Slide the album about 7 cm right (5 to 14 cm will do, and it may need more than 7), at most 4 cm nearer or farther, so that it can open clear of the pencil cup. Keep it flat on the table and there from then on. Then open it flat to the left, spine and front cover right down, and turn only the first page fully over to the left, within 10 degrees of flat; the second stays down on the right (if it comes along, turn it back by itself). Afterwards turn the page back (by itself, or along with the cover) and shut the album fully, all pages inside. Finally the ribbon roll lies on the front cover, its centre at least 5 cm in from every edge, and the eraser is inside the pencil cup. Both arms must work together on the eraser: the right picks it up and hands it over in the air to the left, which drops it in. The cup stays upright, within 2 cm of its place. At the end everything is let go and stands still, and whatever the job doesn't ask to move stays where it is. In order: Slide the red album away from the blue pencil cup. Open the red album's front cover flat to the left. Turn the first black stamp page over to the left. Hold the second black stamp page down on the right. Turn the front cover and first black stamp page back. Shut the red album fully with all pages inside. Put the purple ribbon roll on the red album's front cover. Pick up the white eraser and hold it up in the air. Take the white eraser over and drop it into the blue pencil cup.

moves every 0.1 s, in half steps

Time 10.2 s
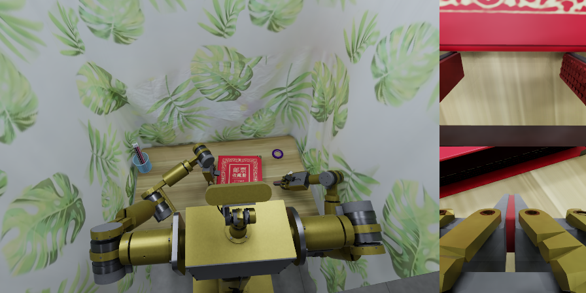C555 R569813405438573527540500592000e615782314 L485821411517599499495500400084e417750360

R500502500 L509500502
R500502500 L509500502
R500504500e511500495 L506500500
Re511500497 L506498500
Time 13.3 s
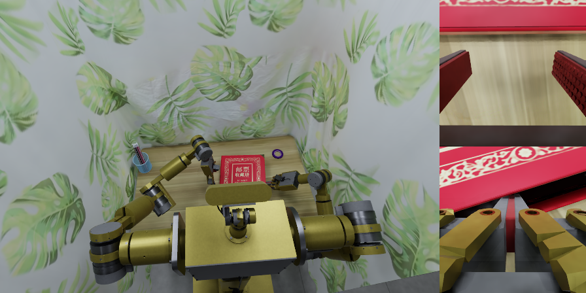C555 R555810404437573525537501593000e611782316 L483806412518598499493500400071e416744365

R478434503502492501500 L471422521502500499493
R472436504502494499500 L479430521500500492486e467462522
R468438505502494499500 L487438519499498484489e455470518
R462440505501494502500e491488555 L489446518500498479483
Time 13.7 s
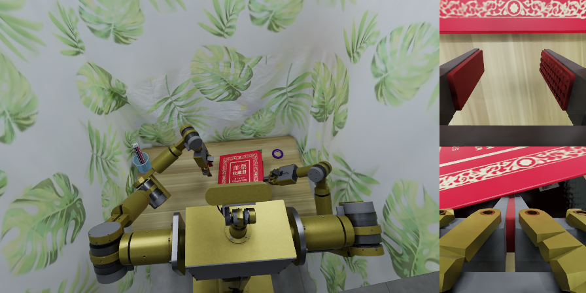C555 R549797404435573522533501595000e609780327 L480791416526597498494500400052e409738369

R458442506501494502500e487486554 L495452518500500473491
R457446504502494499500 L497452518498498471482
R455446503502494499500 L499452517498498473490
R451450504500492500500 L499452517498498473483
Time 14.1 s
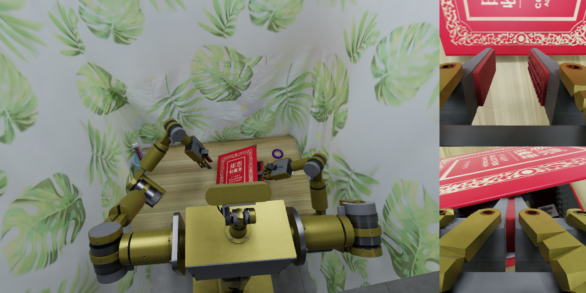C555 R540785405434573519528500596000e604776338 L480781419546589497494500400030e402738368

R447454505501492502500 L499452517498498471490
R445456504502494501500 L499452517500500471482
R442458503502494499500 L499452517498498471491
R442460503500494500500 L499452517498498471483
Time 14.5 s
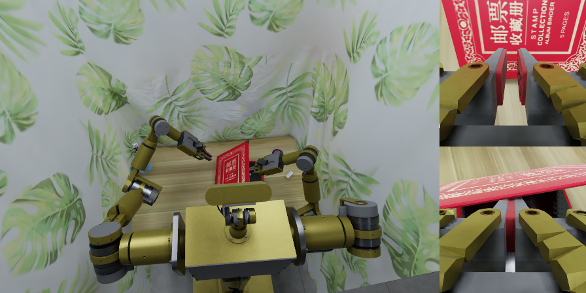C555 R528776406433572516523500597000e597772347 L480770423564577497494500400006e398739366

R442460503501494502500 L499452517498500473490
R455472503 L501474510498498486500
R470486503500496500500 L506496505
R475490501 L508502500
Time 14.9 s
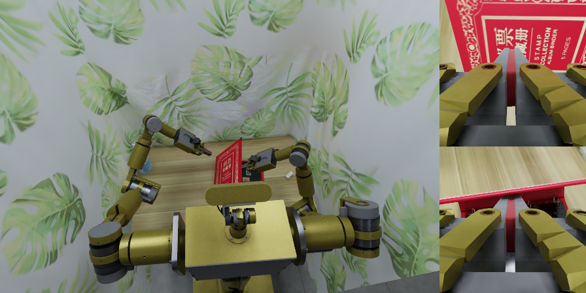C555 R519771406432572514520500598000e592768351 L480765425571570497495500400000e396739366

R475488501 L508502500
R484492501 L504502501
R484494501500496500500 L504502499
R475492501 L508502500
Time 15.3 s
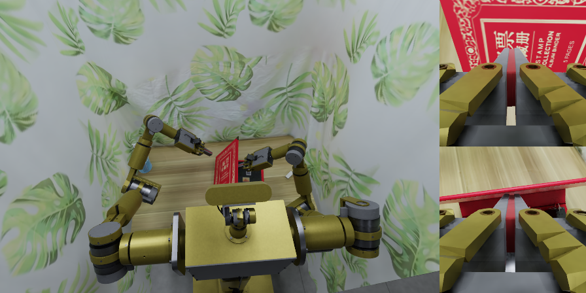C555 R515769407432572513519500598000e590766353 L481765425571570497496500400000e397740366

R473490502 L508502500
R475490501500498500500e500492513 L508500500
R485494500e510494512 L504500499
R485496500500498500500 L504500499
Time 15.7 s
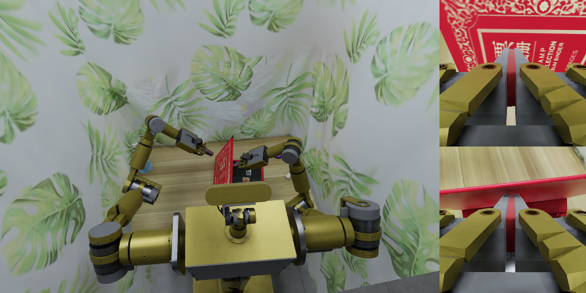C555 R510767407432572512517500598000e588764355 L483766425571570497496500400000e398740366

R482496501 L506502500
R482496501500498500500 L506502500
R482496501 L506502498
R484496501501498502500 L504502499
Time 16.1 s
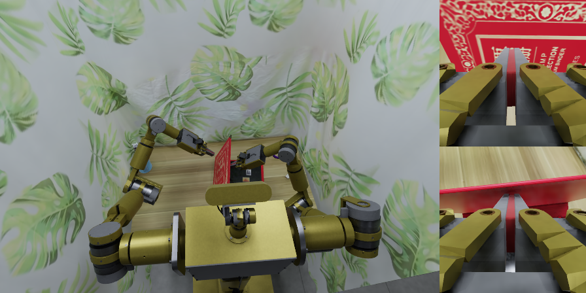C555 R506767407431572511516500599000e587763357 L484766425571570497496500400000e398740366

R485496500 L504500499
R489498499e507494510 L504500499
R489498499e510494512 L502502501
R492500502501498498500 L502502501
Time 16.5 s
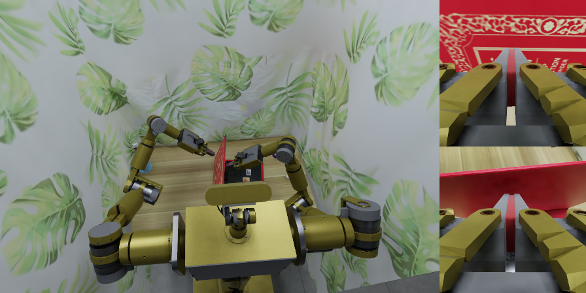C555 R503766407431572510515500599000e588762358 L485766425571570497496500400000e399740366

R492498500 L502500499e490496501
R492498500 L502500499e490496501
R492500500 L502502499
R492498500
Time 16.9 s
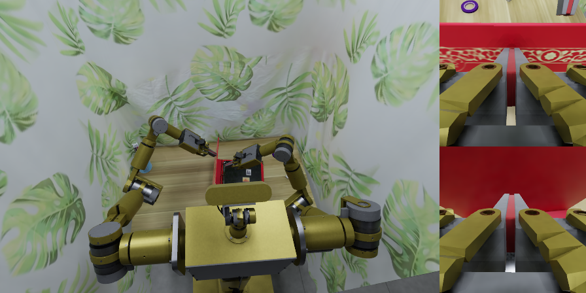C555 R502766407431572510514500599000e587761358 L486766424571570496495500400000e398739366

R494498500500498500500 L502500499
R494498500
R494498502
R496500501e510498505 L500502500
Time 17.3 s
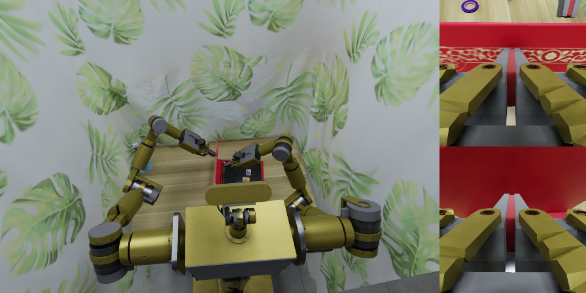C555 R500766407431572510514500599000e587761359 L486766425571570496495500400000e398739366

R496500499e510498505 L502502499
R496500501
R496500501 L502500499
R496500499
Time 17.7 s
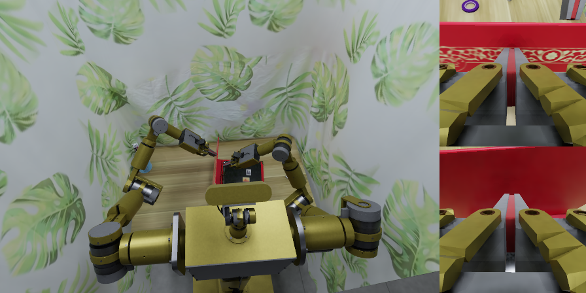C555 R499766407431572510514500599000e587760360 L486766425571570497495500400000e398739366

R494498500 L502500501
R494498502
R496500501501498502500 L502502499
R496500499
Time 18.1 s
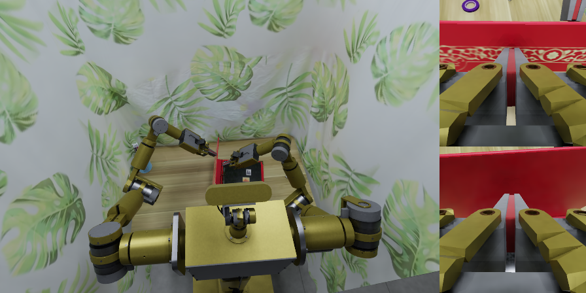C555 R498765407431572510513499599000e587760360 L486766425571570497495500400000e398739366

hold
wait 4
R511502501 L490500501
R523502499 L477502501501500502500
R527502498 L475502501501500504500
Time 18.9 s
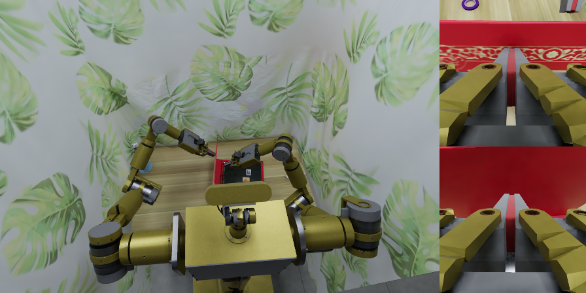C555 R500765407431571509513499599000e588760360 L485767425571571497495500400000e398739366

R527504500 L473504502
R527504500 L473504502501500504500
R527504500 L471504502499500504500
R527504500 L473504502499500504500
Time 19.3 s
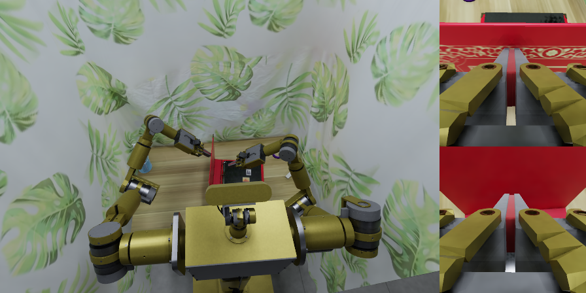C555 R507766407431571509513499599000e591762359 L479768425568573497495500400000e395739366

R518502499 L484502501
R516508499 L482502501501500502500
R519514501499500498500 L475504501501500504500
R521518502 L473504502
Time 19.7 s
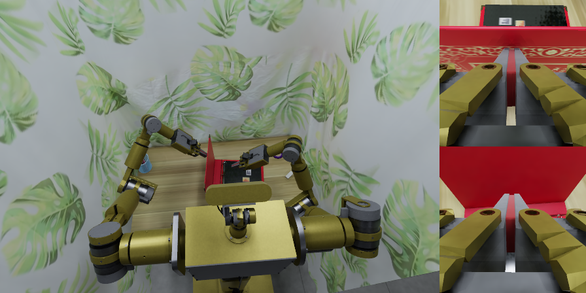C555 R511768407431572509513499599000e594764358 L474768425567575497495500400000e392738366

R521518500 L473506502499500504500
R523518499 L473506502
R523518499 L473504502501500504500
R521518500499502498500 L473504502
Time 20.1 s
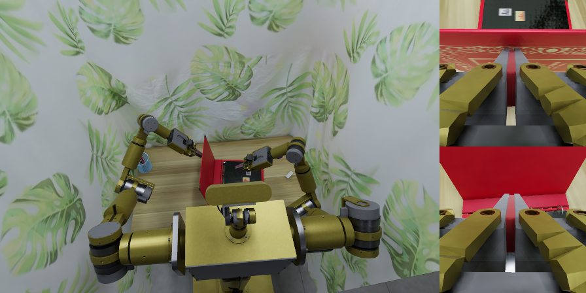C555 R516772407431572509513500599000e597766356 L468770425564576497495500400000e390737366

R515512500 L484502501
R515512500 L484504501499500504500
R519516501 L475508501
R521518500 L473508502501500504500
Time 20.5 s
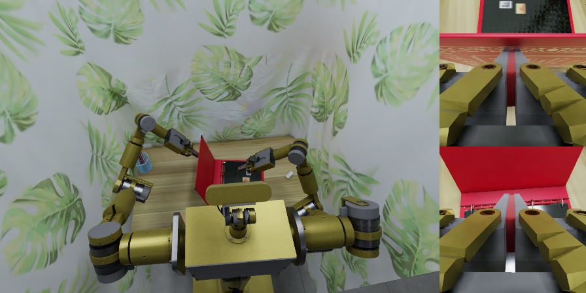C555 R519776407432573510513500599000e600768354 L464770426563578497495500400000e388737366

R521520500499500498500 L473508502
R521520500 L475508501501500504500
R521518500 L473508502
R521518500 L473508502499500504500
